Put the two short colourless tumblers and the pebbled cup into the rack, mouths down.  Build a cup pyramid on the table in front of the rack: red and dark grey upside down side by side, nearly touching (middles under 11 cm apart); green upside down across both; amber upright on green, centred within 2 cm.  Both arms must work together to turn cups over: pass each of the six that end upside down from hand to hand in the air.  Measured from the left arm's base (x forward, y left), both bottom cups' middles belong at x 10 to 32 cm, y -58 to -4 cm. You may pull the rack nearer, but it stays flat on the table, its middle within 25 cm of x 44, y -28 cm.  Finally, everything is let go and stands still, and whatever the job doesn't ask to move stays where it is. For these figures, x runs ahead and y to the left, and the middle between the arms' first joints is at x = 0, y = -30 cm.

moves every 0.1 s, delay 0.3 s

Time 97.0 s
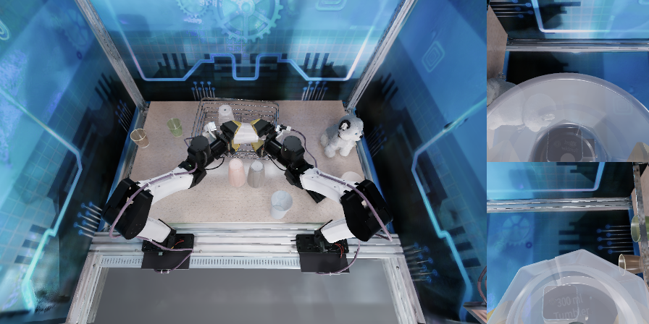C560 R505672383429501571500600499091 L498673384572501570501400500082

R500500500500500500486
R500499500500500501486
R500498500501500501486
R500498500501500501493
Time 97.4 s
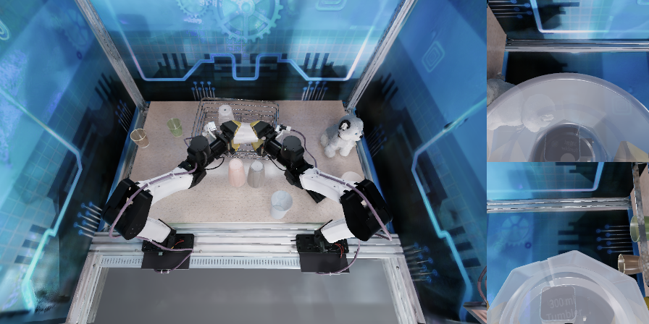C560 R505673384429501571500600499073 L498673384572500570501400499082

R500498500501500501493 L500502500499500500514
R500498500501500501493 L500502500499500500513
L491510505499502504510
R500498500 L482517511499503509500
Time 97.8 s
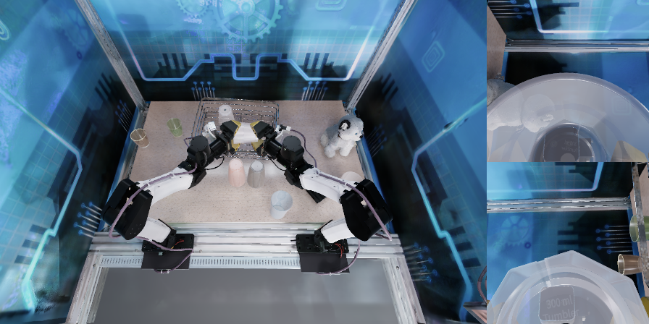C560 R505673384429501571500600499072 L498673384572500570501400499083

R504517510499500487490 L461527528500497518500
R507536520497499473490 L449534539500492526500
R499535536500498462490 L446537542501489533500
R493528546503497457490 L449535541502490538500
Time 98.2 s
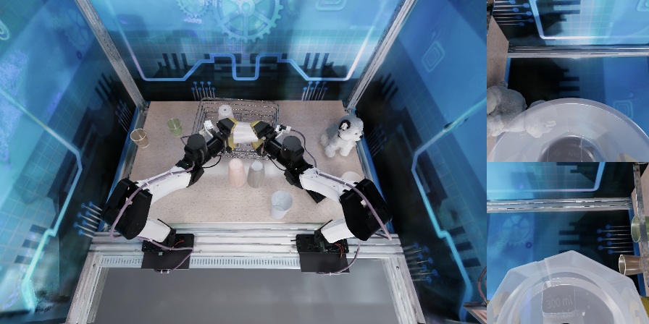C560 R505673384429501571501600499072 L492674387570502571504400499093

R484524543506493454490 L454536535501492541500
R482526536506491453490 L452540531498493543500
R483531528505489452490 L447542526496493544500
R485535524505488451490 L444542523494494545500
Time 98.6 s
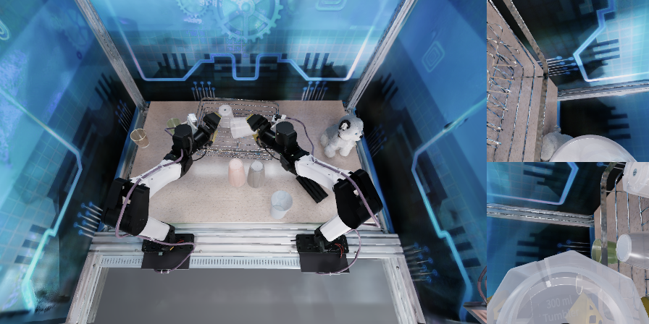C560 R502676397433518572529596504072 L473681400557517581532405497093

R484537515504485451490 L442542517492496546500
R485537508503483451490 L442541512489498546500
R488538503503481452490 L440540505487501545500
R491538500503480452490 L439539501484502545500
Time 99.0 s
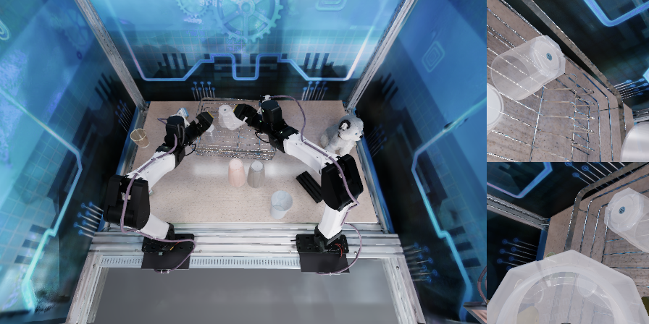C560 R494678410438535570563576518072 L457689408539536585566425501093

R493537497503479454490 L438535498483504543500
R495536495503478455490 L439530497483506542500
R491532497505479461490 L441527506485505536500
R487528501508481467490 L443525516488503531500
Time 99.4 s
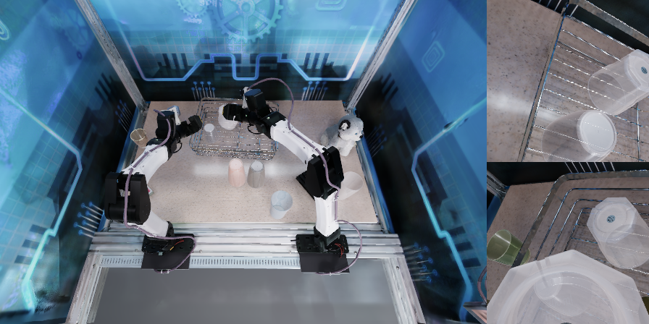C560 R486682415444552565583543536072 L438696410518554582591458507093

R492538497503485473490 L460535520488502521500
R498550492498489477490 L476543518488502513500
R505544490495493483490 L490536510490502507500
R508532492495496488490 L495522506493501504500
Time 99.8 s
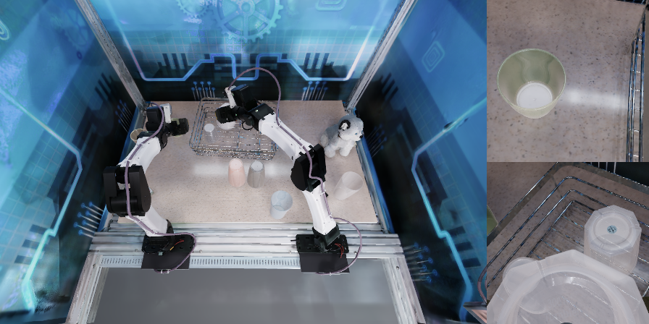C560 R480685418450561562583512554072 L420701413500565576599491508093

R509522493495498491490 L497508504496501502500
R509520493494499493490 L498504504497500502500
R509520492494499493490 L499506503497500501500
R508520492494499494490 L499508502496500501500
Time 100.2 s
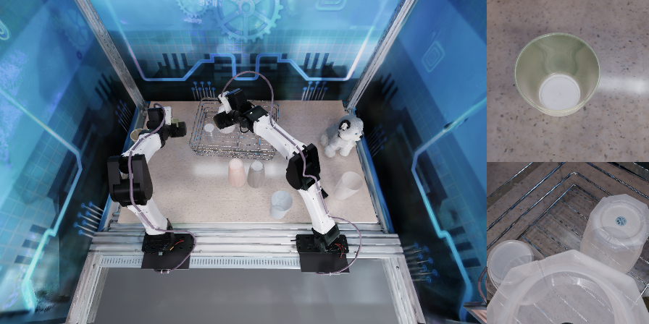C560 R478692418453565560580502560072 L416710416497570571600499506093

R507518493495499494490 L499509501496500501500
R506516495495500496490 L499508500497500500500
R505513497496500497490 L499506499
R503509498498500498490 L500502499
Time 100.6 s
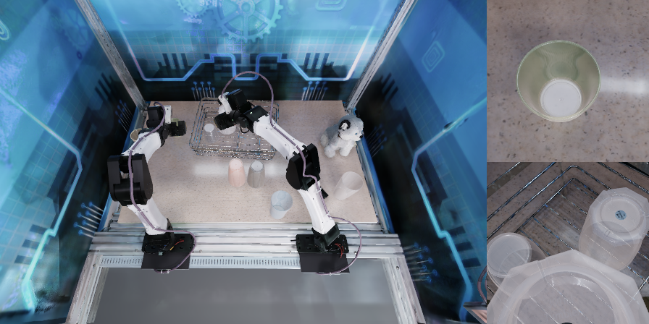C560 R479693417455567559579501561072 L415709417496570571600500506093

R502506500
R501502501
R500498502
R499497501
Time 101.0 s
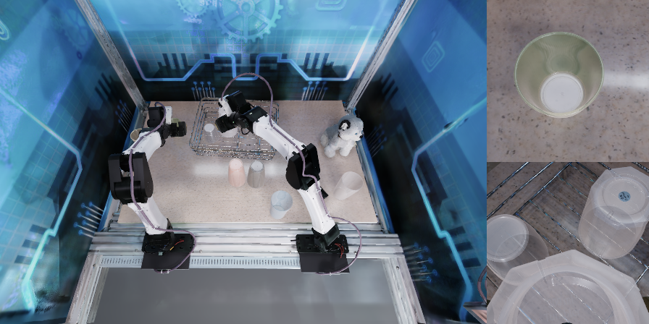C560 R480697416457571556579500561072 L415711417496572570600500506093

R499497501
R499497501
R500497502
R499497501
R499497501
R499497501
R500497501
R493493510505500505490 L497502508502499500493
R486489517510500509490 L493505516503498500493
R485501518510500508490 L491515527503498500495
R487516514507500506490 L489521535503498500500
R492530509503500503490 L490523539504498500500
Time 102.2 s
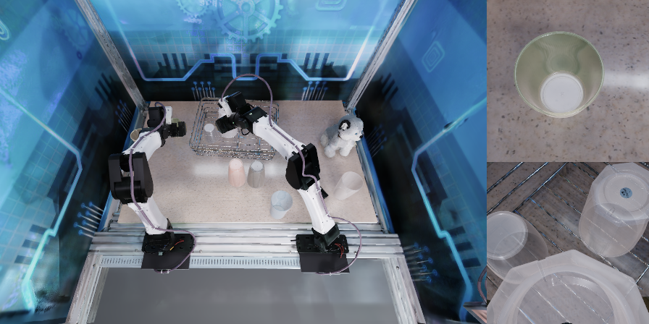C560 R479697416456570557579500561072 L415712417496572569600500506089

R495538507501500501490 L493524539504499500500
R497537503499500500490 L495518534504499500500
R499533501499500500490 L496513530504499500500
R499520501 L497503521504499501500
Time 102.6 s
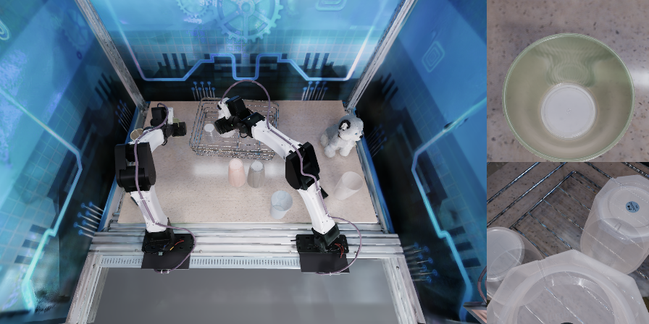C560 R477704419454565560579500561072 L413723425495574567600500507086

R498510502501500501490 L497496515504500501500
R499506500499500500490 L498493510504499501500
R501507497497500498490 L498492508504499500500
R502507497497500498490 L498494507504499500500
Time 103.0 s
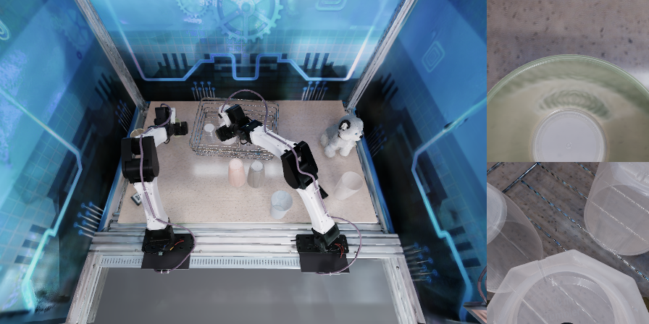C560 R478715418456569558579500561072 L412729431495574567600500507086

R502507497497500498490 L498494507503499500500
R502505498 L498495506
R501505498 L498497504
R501505498 L499500502
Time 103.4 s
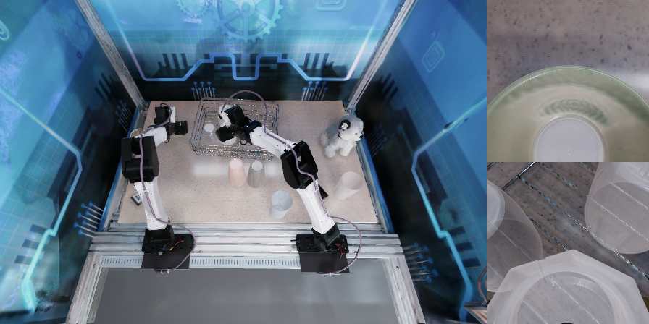C560 R478716418456569557579500561072 L412729432495573568600500507086

R501504499 L499502500
L499502499
hold
hold
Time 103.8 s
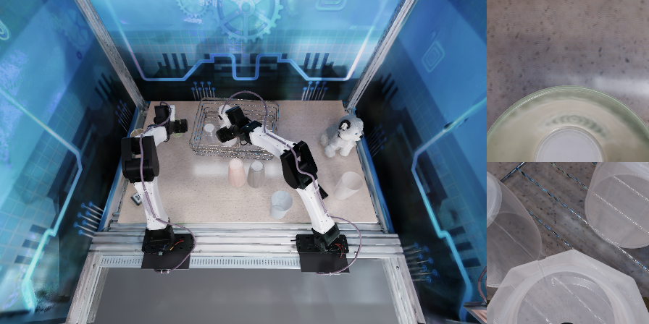C560 R478717417457570556579500561072 L412727434495572570600500507086

hold
hold
R500499500500500501515 L500500500500500500493
R499499500500500501515 L500500500500500500493
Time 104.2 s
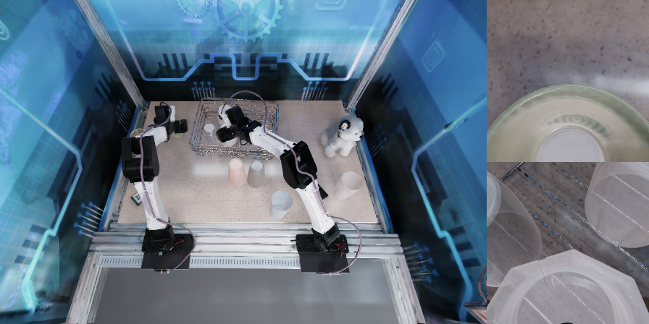C560 R478717417457571556579500561072 L412728434495572569600500508086

R499499499500500501511 L500500500500500500486
L500500500500500500486
L500500500500500500486
L500500500500500500486
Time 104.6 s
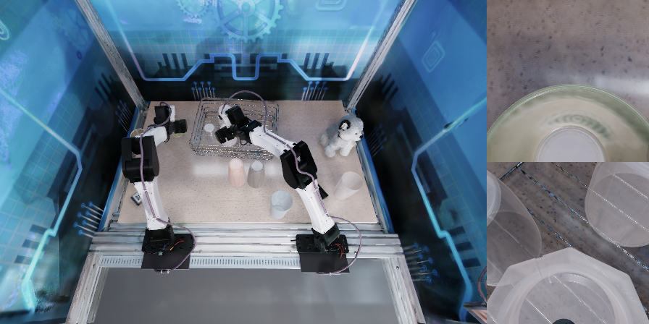C560 R478717417457571556579500561085 L412728434495572569600500508077

R502489496498502502500 L502496491494500499493
R505479491495503504500 L504491482489500497493
R508451489496507511507 L509464481492500494493
R510421488499510519507 L514437481497500491490
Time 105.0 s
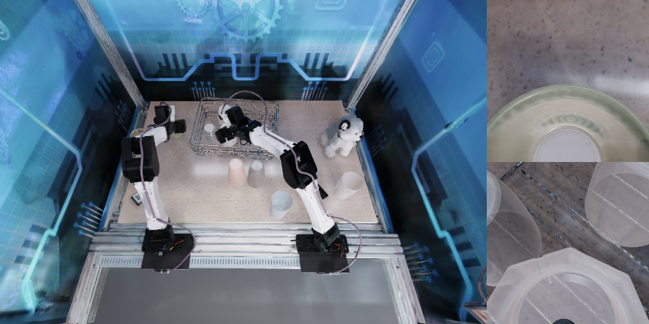C560 R478717417457571556579500561085 L412728434495572569600500508071

R518394485501514529500 L523415475504499486490
R525384480502516535500 L532398471511498481490
R531395475500517539500 L544397469516498476490
R531411474498517542500 L553410467517498472490
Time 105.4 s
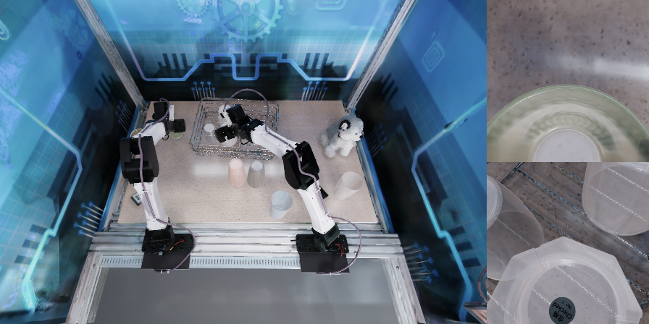C560 R480711415456571556583508555091 L412723430496578563599497511071

R531430468495515543500 L570434466516500467490
R531439465494513544500 L580447471516502464490
R532445461494511544500 L586453477517503460490
R533445458496510545500 L586449482519503458490
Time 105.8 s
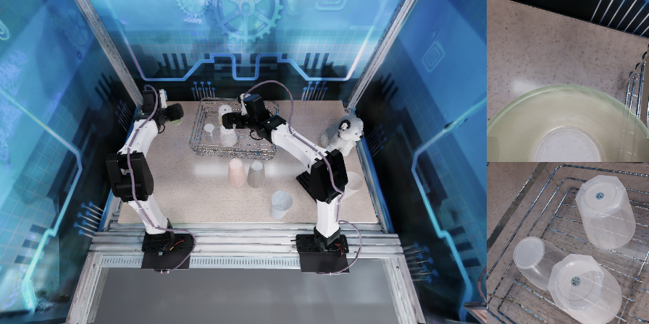C560 R491683407447555565585537538091 L421692424505564576596475514071

R533449455496508546500 L587452480518504456490
R533453453496507546500 L587454476517506454490
R533459450496504546500 L583456469515508453490
R533465447496502546500 L579454464513510452490
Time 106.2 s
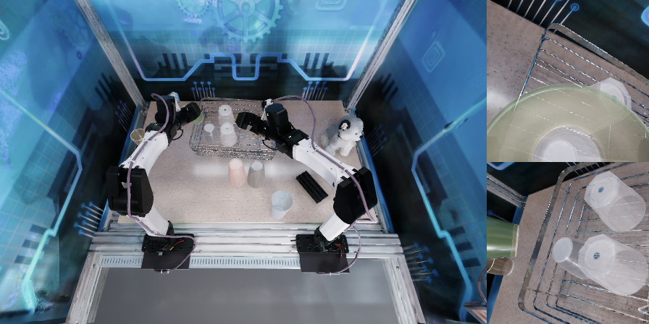C560 R503674395440541569570569520091 L446684417525550583581443510071

R535468445499501547500 L573451456510512452490
R536467444502500547500 L568448450509513452490
R521485459500499538500 L561455443505515456490
R506501473497498530500 L554463439502516460490
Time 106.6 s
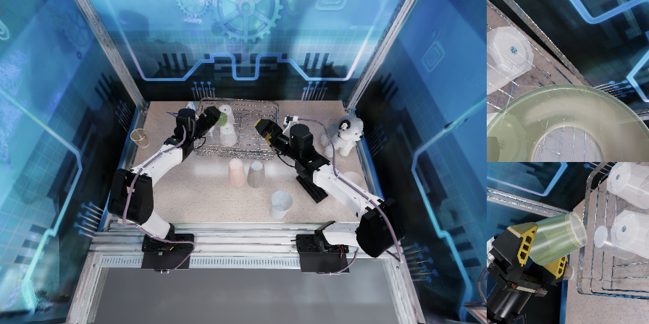C560 R515670380434521572538592508091 L472682409546530583552415503071

R488507493496496518500 L540473446500514470490
R479508504496496510500 L530480453499513478490
R482497505500496506500 L516478468502509485490
R490486501504498505500 L507477478504506490490
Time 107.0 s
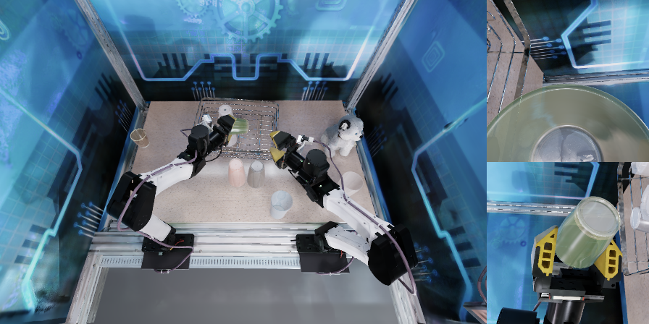C560 R522672369433504574507600501091 L492679394563512577517402501071

R497474498507499506500 L503477484505504493490
R498472497508499506500 L502478485506504495490
R498475497508499505500 L502480485506504496490
R498476497507499504500 L502481485506504496490
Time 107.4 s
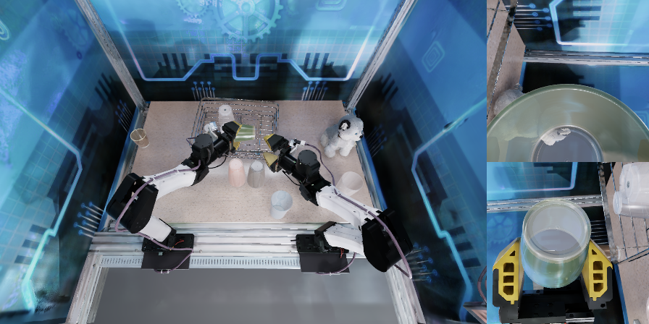C560 R518679371430509571505600492091 L498679388568507573505400505071

R498478497507499504500 L503483487505504497490
R499483497505500503500 L503489492503503498490
R501490497503500502500 L502497497
R501496499 L500503499
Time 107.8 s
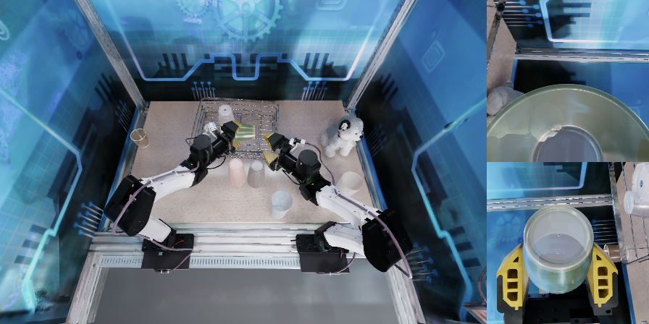C560 R517676371430505571502600495091 L498675386569503572502400502071

L500504500
R501502501 L500504500
R501503501 L500503501
R501503501 L500503501
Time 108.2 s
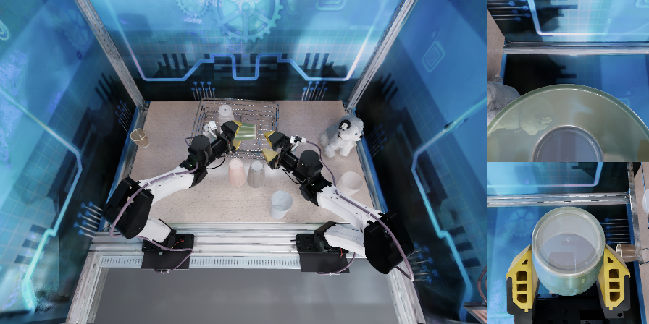C560 R517672370429500571500600500091 L498673385571500570501400500071

R501503501 L500502501
R501502501 L500503501
R501503501 L500502501
R501502501 L500502501
R501502501 L500502501
R501502501 L500502501
R501502501 L500502501
R500502501 L500502501
R496497506502501501500 L500502501
R492491511504501503500 L500502501
R482496520502501503500 L500502501
R473501526501500502500 L500502501
R468503527
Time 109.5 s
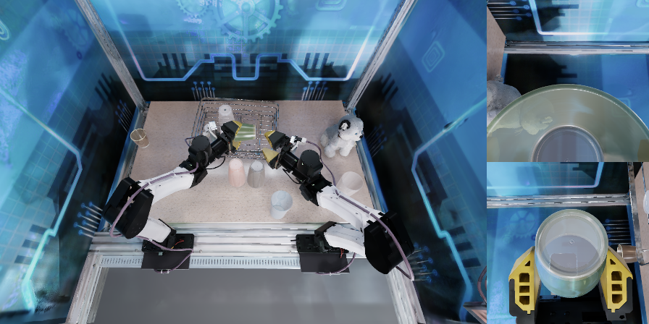C560 R517671371430500571499600500091 L498673384571500570501400500071

R469502528500499501500
R474498523501499502493
R478496518502499502493
R486498509502499501495
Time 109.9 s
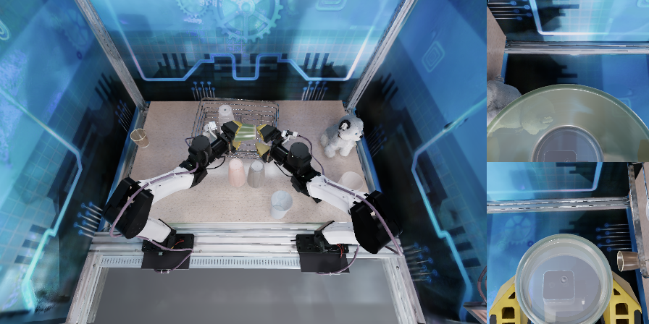C560 R509673379430501572500600498091 L498673384571500570501400500071

R491501504
R495502501
R495502501
R495502501
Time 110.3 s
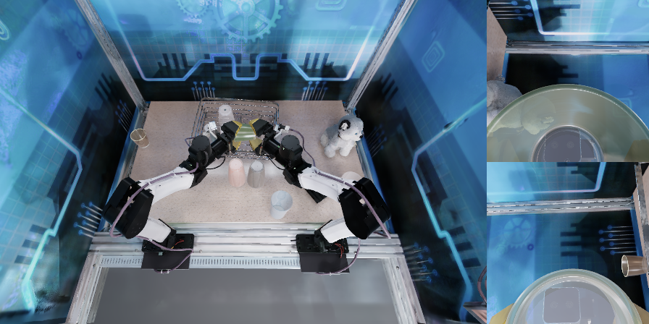C560 R504672384430501571499600498085 L498673384571501570501400500071

R495502501
R496502501
R497500500
hold
hold
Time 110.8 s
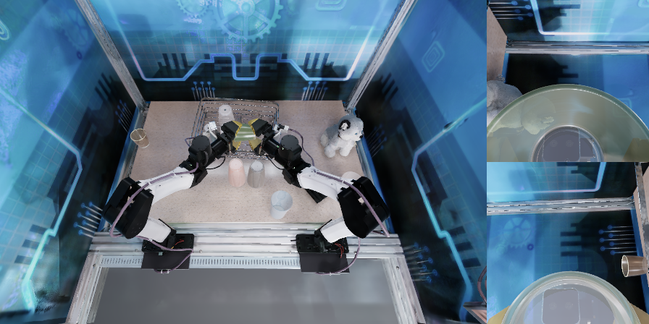C560 R503673385430500571499600498085 L498673384571501570501400500071

hold
hold
hold
hold
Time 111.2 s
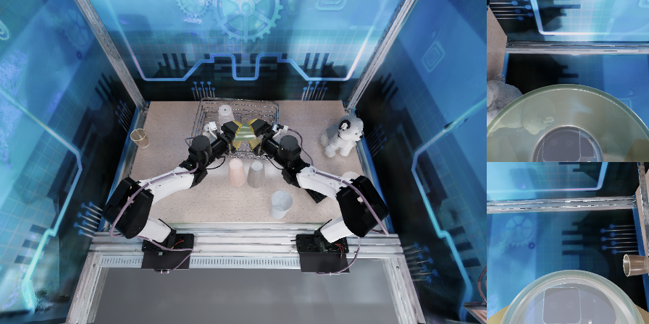C560 R502672385429499571498600499085 L498673384571501570501400500071

hold
R500501500500500500493
R500501500500500500493
R500501500500500500486
R500501500500500500486
R500501500500500500486
R500499500500500500486
